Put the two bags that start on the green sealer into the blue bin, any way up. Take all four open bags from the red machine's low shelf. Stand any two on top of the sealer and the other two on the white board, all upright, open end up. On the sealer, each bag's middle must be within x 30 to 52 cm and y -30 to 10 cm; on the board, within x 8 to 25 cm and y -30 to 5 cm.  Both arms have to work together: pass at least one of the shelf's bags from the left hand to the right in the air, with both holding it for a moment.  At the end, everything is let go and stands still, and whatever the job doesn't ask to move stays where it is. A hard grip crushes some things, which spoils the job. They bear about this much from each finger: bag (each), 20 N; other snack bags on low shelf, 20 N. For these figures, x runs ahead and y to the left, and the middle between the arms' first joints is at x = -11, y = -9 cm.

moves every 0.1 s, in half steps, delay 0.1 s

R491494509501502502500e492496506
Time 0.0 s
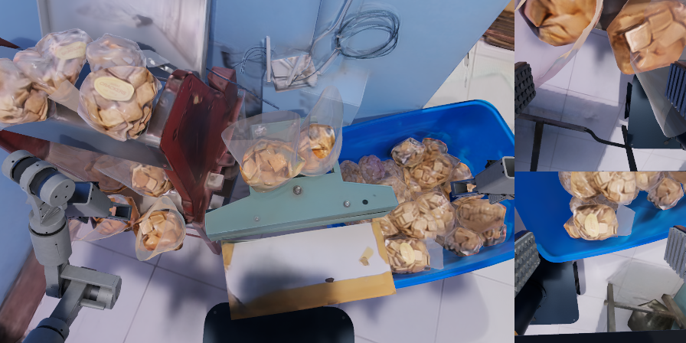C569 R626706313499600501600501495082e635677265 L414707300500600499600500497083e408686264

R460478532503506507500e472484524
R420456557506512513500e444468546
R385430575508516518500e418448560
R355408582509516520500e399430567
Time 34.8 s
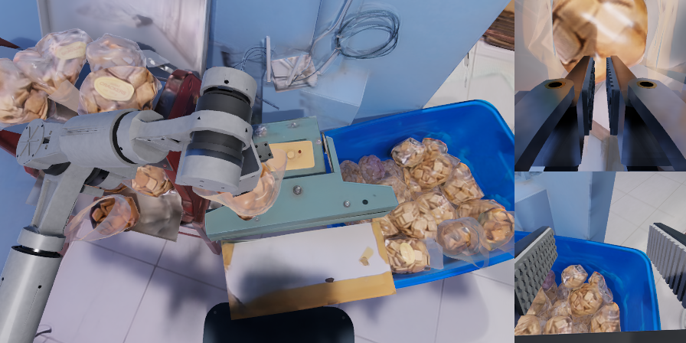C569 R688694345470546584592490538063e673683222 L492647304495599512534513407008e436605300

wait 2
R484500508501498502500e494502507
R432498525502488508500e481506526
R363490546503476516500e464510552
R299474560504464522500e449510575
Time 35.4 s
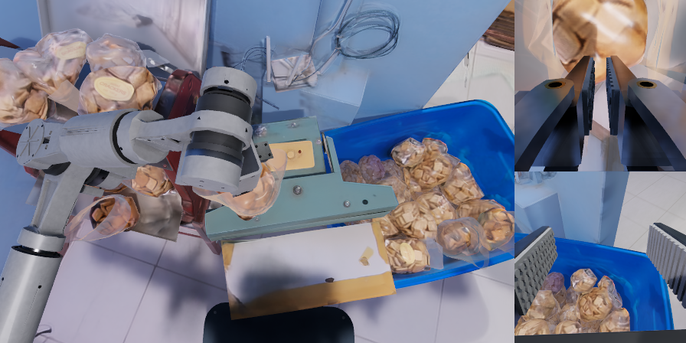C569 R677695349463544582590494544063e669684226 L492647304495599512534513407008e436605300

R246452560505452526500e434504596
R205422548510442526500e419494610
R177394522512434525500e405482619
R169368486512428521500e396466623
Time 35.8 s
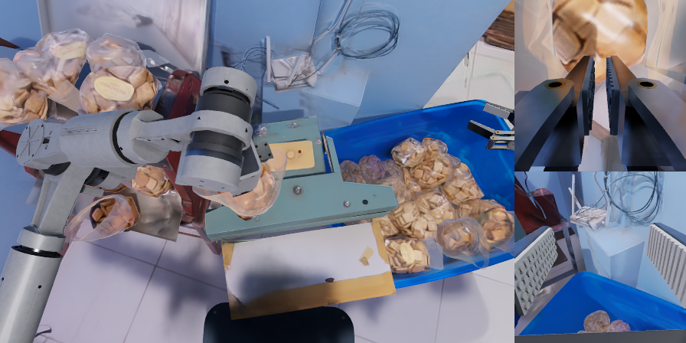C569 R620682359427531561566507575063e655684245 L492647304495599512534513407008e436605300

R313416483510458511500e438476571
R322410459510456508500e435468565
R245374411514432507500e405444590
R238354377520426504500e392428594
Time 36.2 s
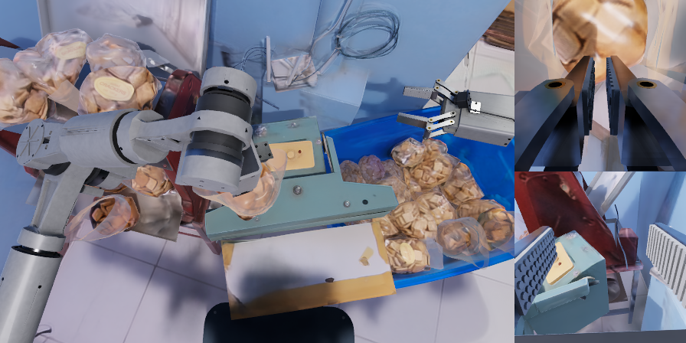C569 R559656347404519519520503598063e635675266 L492647304495599512534513407008e436605300

R283372360520432500500e399426578
R330396361520440495500e410426562
R376420375517452494500e426434545
R417446402513464494500e445450530
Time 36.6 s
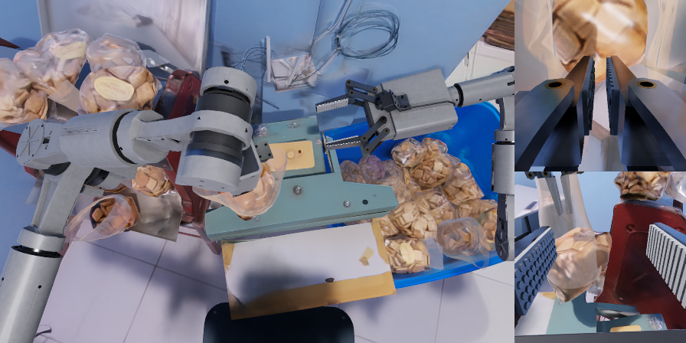C569 R522634318405521478475490596063e617661280 L492647304495599512534513407008e436605300

R456470443509480496500e468468517
R484490481504494498500e489490505
R497498497
hold
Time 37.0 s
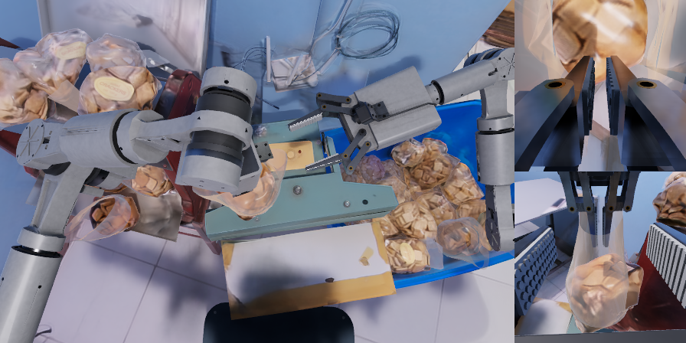C569 R516630311408524470466486593063e611656283 L492647304495599512534513407008e436605299

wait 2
L510494502
L518486505
L522482505
L522482505
L520482504
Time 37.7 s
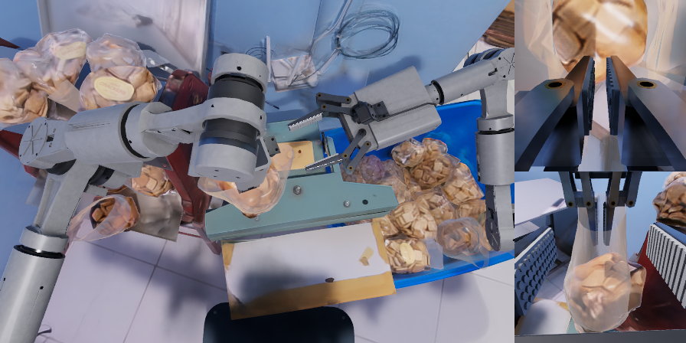C569 R516630311408524470466487593063e611656283 L495644306495599512534512407008e439602298

L520482504
L521484503
L521482503
L522482505
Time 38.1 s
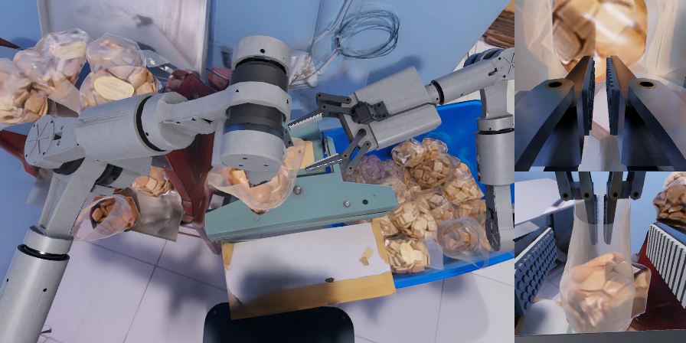C569 R516630311408524470466487593063e611656283 L499640306495599512534512407008e444598297

L520482506
L520482504
L522482505
L522482505
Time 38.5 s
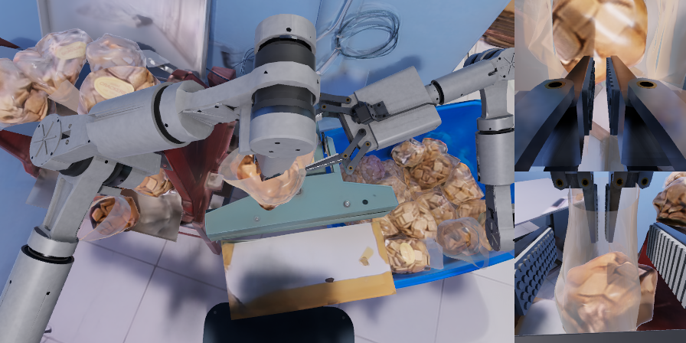C569 R516630311408524470466487593063e611656283 L504636308495599512534512407008e448594295

L520484504
L512490501
hold
hold
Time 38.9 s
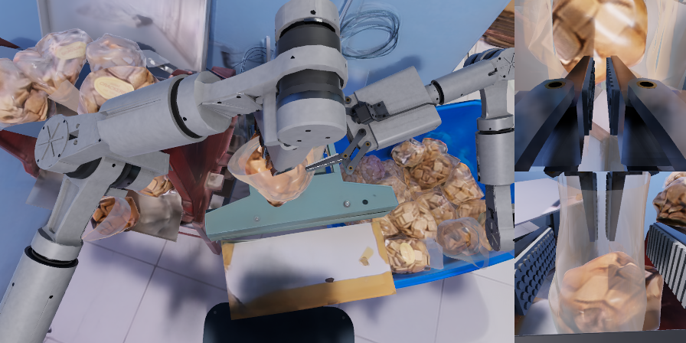C569 R516630311408524470466487593063e611656283 L507634308495599512534513407008e451592293

hold
R500500500500500500485
R499500503500500500485
R499500503500500500460
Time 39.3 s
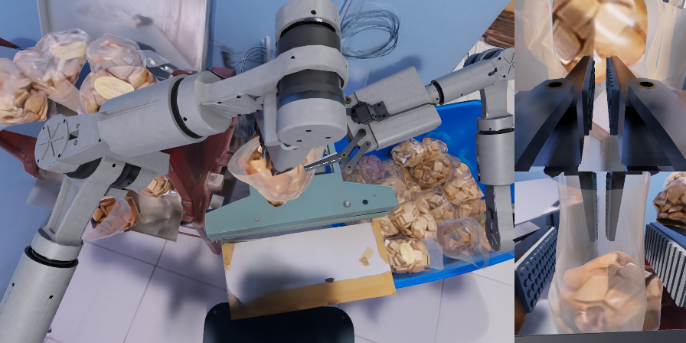C569 R516630311408524470466487593044e611656283 L507634308495599512534513407008e451592293

R500500500500498500464
R500500500501498502474
R500500500500500500494
hold
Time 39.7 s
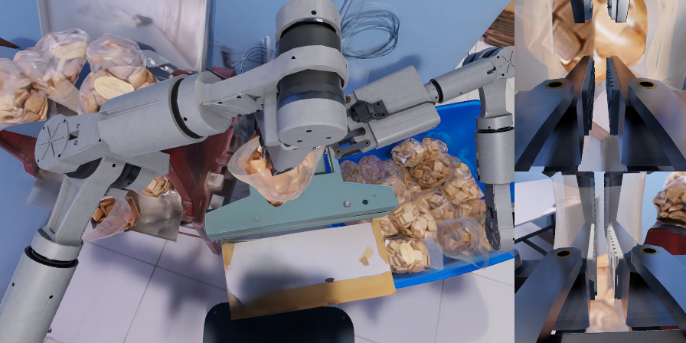C569 R516630311408524470466487593008e611656283 L506634308495599512534513407008e451592293

hold
hold
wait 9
L500500500500500500540
L500498500500500500540
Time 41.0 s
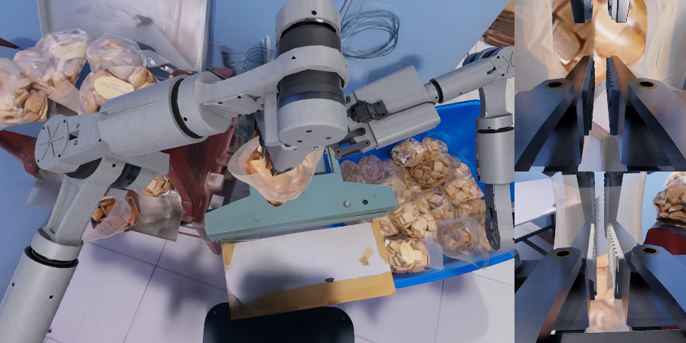C569 R516630311408524469466487593008e611656283 L506634308495599512534513407012e451592293

L499486498500500500540
L501476497500500500528
L503472497500500500516
L503472497500500500508
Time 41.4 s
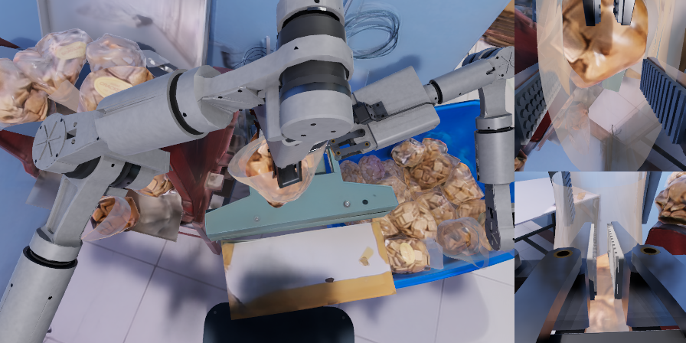C569 R516631311408525469465487593008e611656283 L507631308495599512534513407059e451589292

L501472497
L500474496
L503474497
L503472497
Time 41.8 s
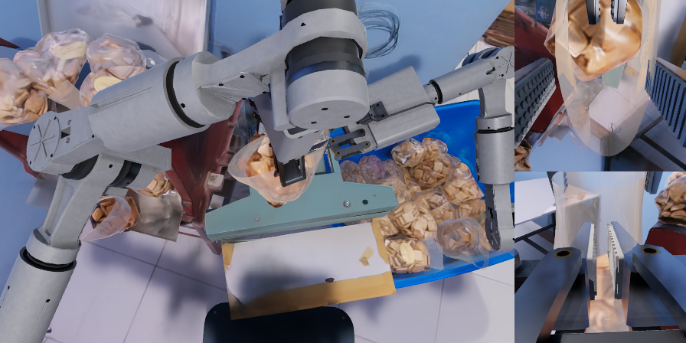C569 R516631311408525469465487593008e611656283 L507624308495599512534513407063e453584290

L500472496
L501472497
L503472497
L502472495
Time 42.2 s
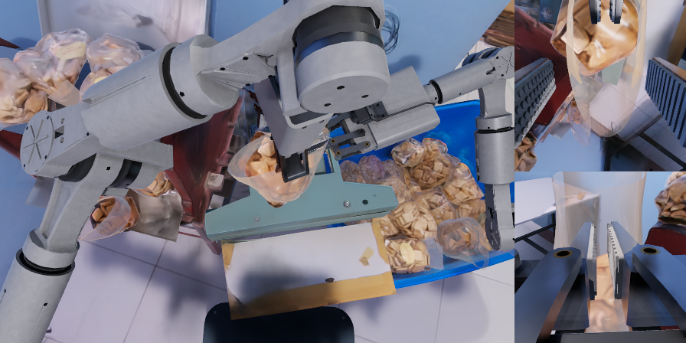C569 R516631311408525469465487593008e611656283 L507619307495599512534513407063e454581288

L501484497
hold
hold
hold
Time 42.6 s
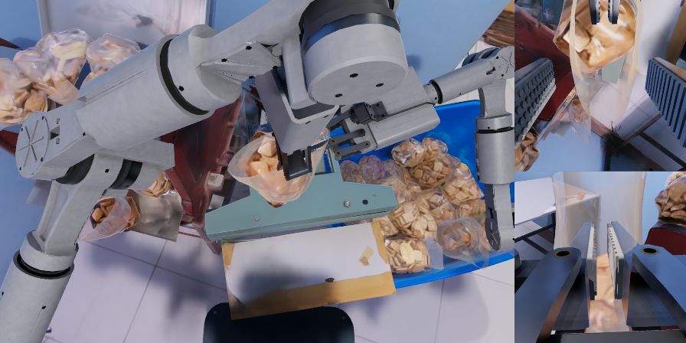C569 R516631311408525469465487593008e612657282 L508616307496599512534513407063e455578287

R540526510501504502500e521522488
R631584525499510503500e570566461
R693630523498514501500e603590437
R657610506499512498500e585570441
R566548500498508496500e538530472
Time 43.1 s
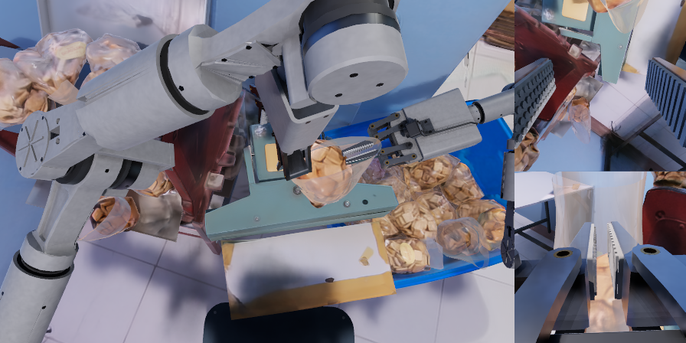C569 R543648314406523475472487595008e624668275 L508616307496599512534513407063e455578287

R512508501
hold
hold
hold
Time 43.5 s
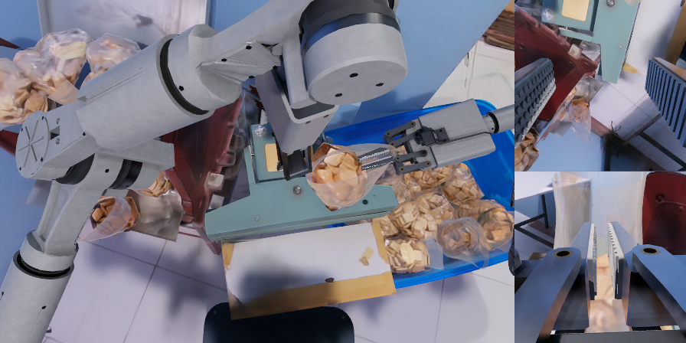C569 R548652314406525477474487596008e628671272 L508616307496599512534513407063e455578287

R500514500e500506496
R500540500e500516487
R499546498e501518484
R499524498e501508493
R500504500
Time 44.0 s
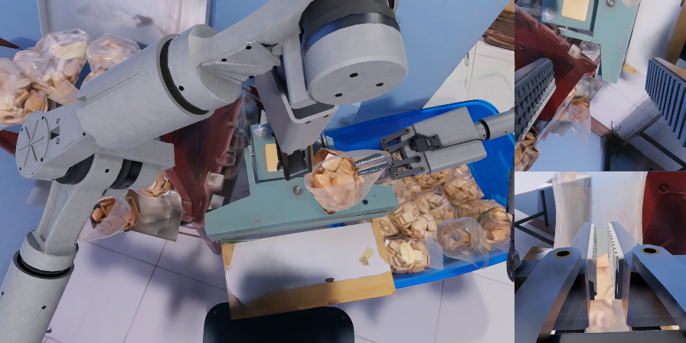C569 R548659314406525477474487596008e628674270 L508616307496599512534513407063e455578287

hold
hold
hold
R502500499501498502540
R503498501501498502540
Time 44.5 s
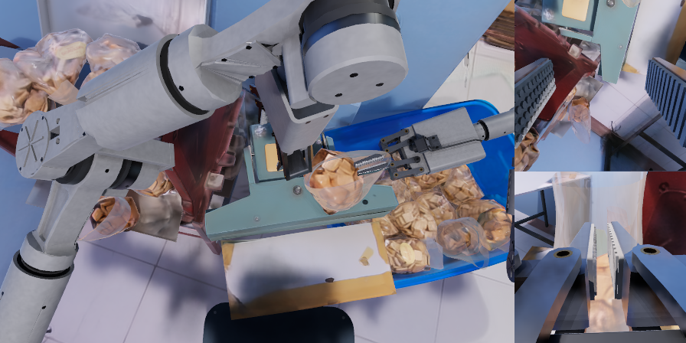C569 R548659314406524477473486595018e629673270 L508616307496599512534513407063e455578287

R511492504500500500540
R521488503500500500528
R525488506500500500516
R523486507500500500507
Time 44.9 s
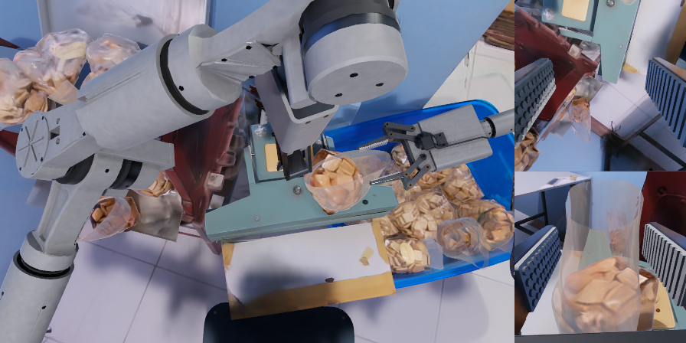C569 R552656315406524477473486595063e630672271 L508616307496599512534513407063e455578287

R522486505
R523486507
R523486507
R522486505
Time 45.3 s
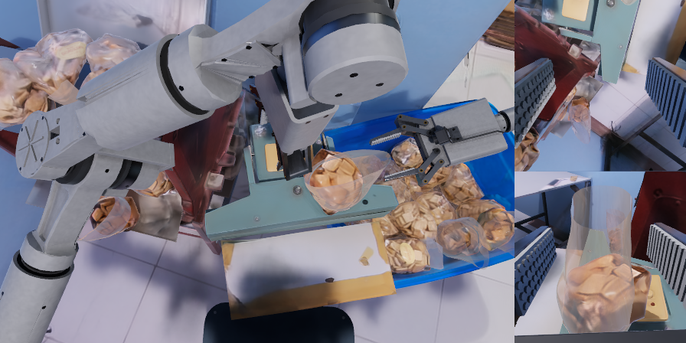C569 R557653316406524477473486595064e633669273 L508616307496599512534513407063e455578287

R522486505
R525486506
R525486506
R522486505
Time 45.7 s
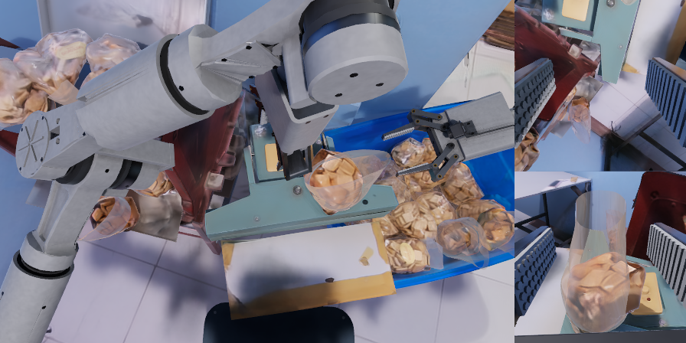C569 R561651317406524477473486595064e635667274 L508616307496599512534513407063e455578287

R522486505
R522486505
R512492503
R503498501
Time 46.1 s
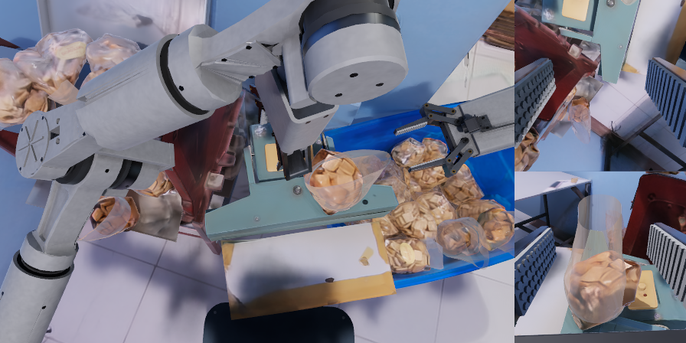C569 R565648318406524477474486595064e638665275 L508616307496599512534513407063e455578287

R500502500
R502502499
R502500499
hold
L494510501e494508507
L481534502494504501500e477530522
L461564501484510499500e454556539
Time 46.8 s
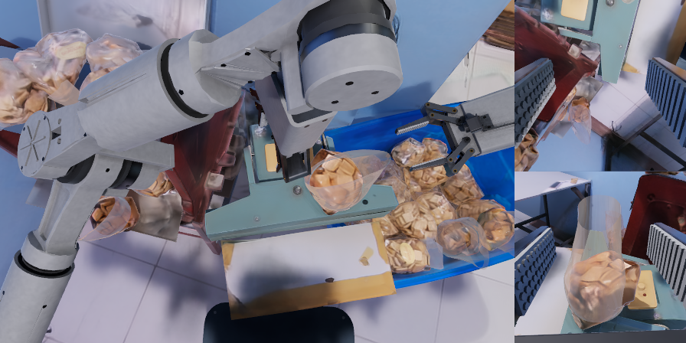C569 R566648318406524477473486595064e638664275 L506620306495599511533512406063e452583290

L438590495479512498500e428584553
L420610489477514498500e410606553
L401622477476514496500e393622545
L388626464476512496500e380630531
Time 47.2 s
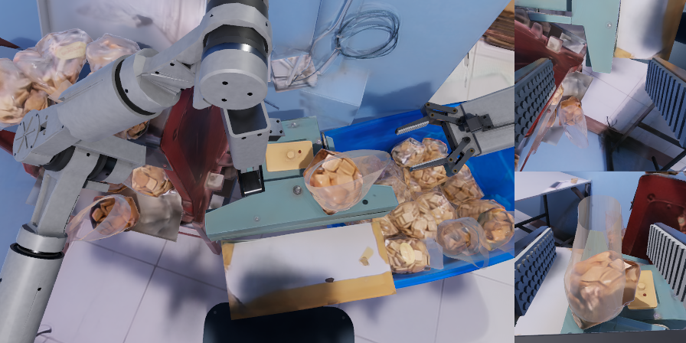C569 R566648318406524477473486595064e638664275 L490642303498600495522495402063e435602298

L381624452477512498500e378628512
L380616441479510498500e378620495
L386600436482508499500e388604481
L401580438486506502500e404584474
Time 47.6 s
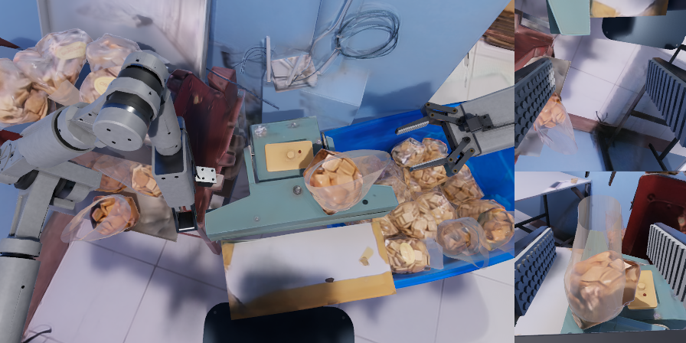C569 R566648318406524477473486595064e638664275 L467664292498598481513481403063e413624300

L423558448490504502500e428560474
L454534468e457536483
L483512488e483514492
hold
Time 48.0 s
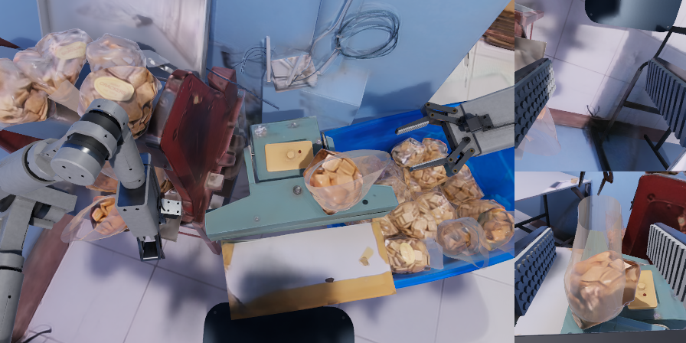C569 R566648318406524477473486595064e638664275 L454674283496597475511475404063e399636296

hold
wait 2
L493512508502492499500e481506493
L470544531505474497500e436516477
L433580555513454499500e382526449
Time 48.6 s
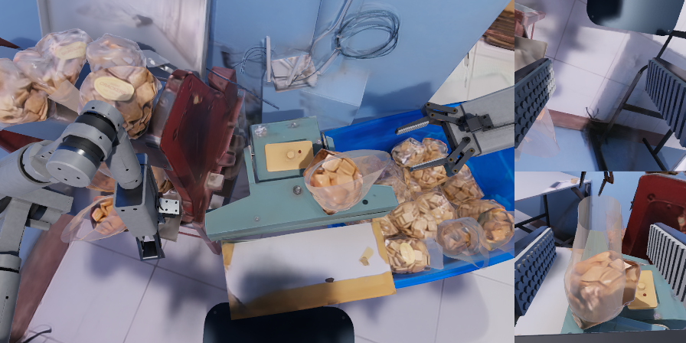C569 R566648318406524477473486595064e638664275 L452678286501597477520477405063e390637291

L387604570519444502500e346522419
L346610571526444508500e332508395
L314600560530450517500e343488381
L311578539527462520500e369468384
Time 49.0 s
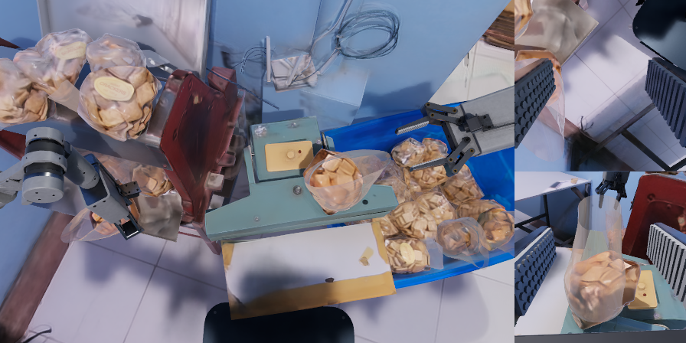C569 R566648318406524477473486595064e638664275 L422700302501600499557498418063e362639274

L339550519520476519500e404462403
L395526502511488515500e446472441
L459510497503496507500e481488478
L492502497
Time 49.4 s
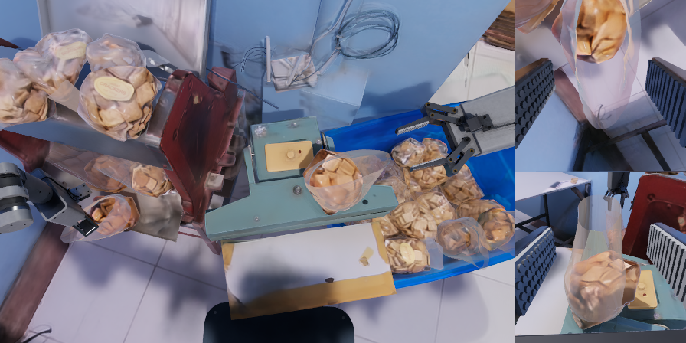C569 R566648318406524477473486595064e638664275 L400706304491599508565512425063e347634259

hold
hold
hold
L501512502500500500485
L501524502502500499485
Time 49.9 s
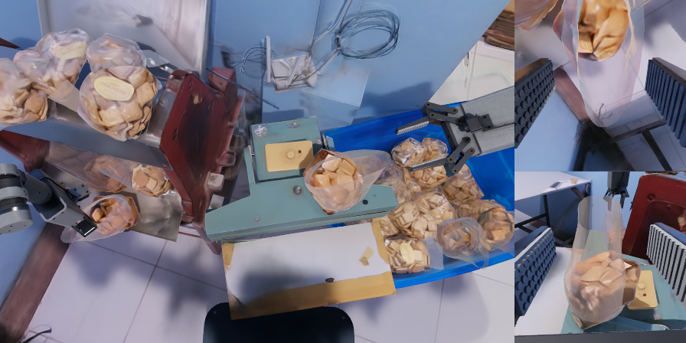C569 R566648318406524477473486595064e638664275 L399707305491599509565513425061e346634259

L498528501501500502488
L498528501
L501528502502502499500
L498528501
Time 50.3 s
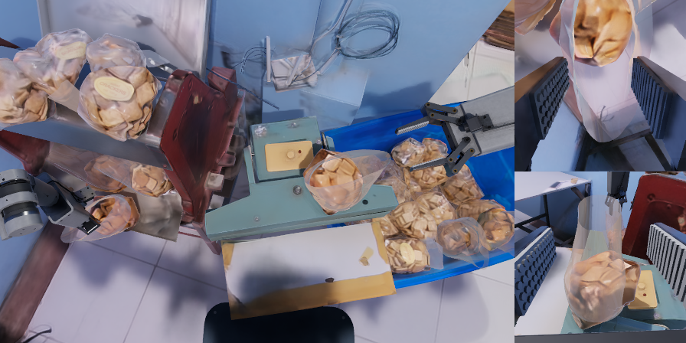C569 R566648318406524477473486595064e638664275 L399713306491599510565514425045e347637258

L497528499501500502500e506528493
L500526500e508530494
L502528499
L498528501501502502500
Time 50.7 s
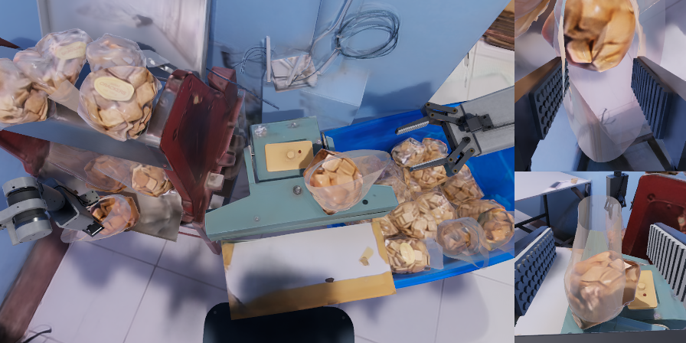C569 R566648318406524477473486595064e638664275 L399718306490599511564515425045e347640257

L498528501
L500528500501500502500
L498528501
L500528500501502502500
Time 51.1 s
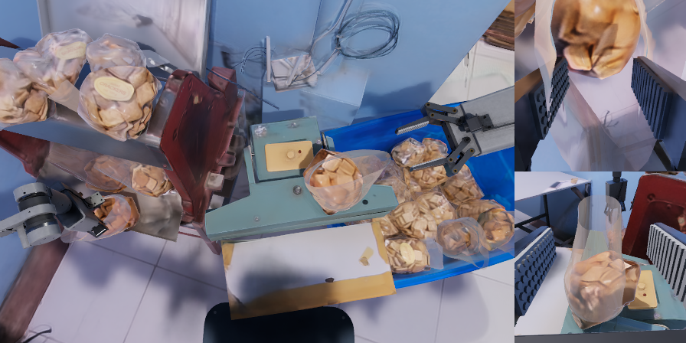C569 R566648318406524477473486595064e638664275 L399725307489599512564517425045e348644256

L500508500e504518494
L499492498e502512495
L503488501501498497463
L500486500500500500463
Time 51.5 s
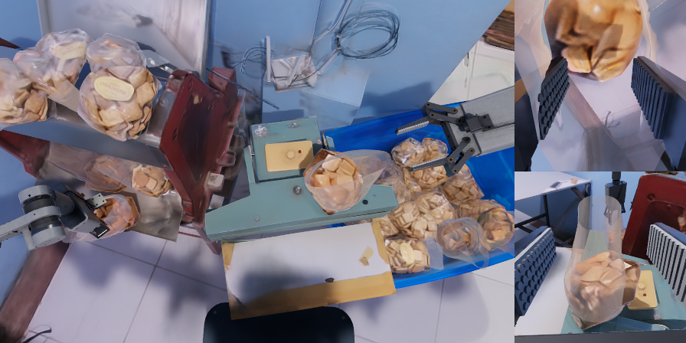C569 R566648318406524477473486595064e638664275 L399725307488598513563517424040e349646255

L500486500500500500473
L501486502502500499493
L500486500
L498486501
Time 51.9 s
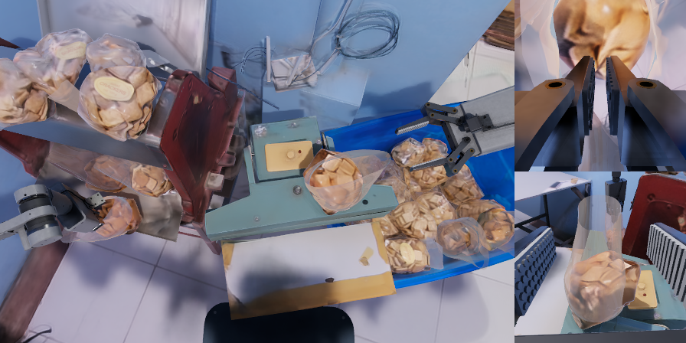C569 R566648318406524477473486595064e638664275 L399723306489599512563517424008e348645255

L497482495
L497478488e497504495
L496478486e497506493
L500478485
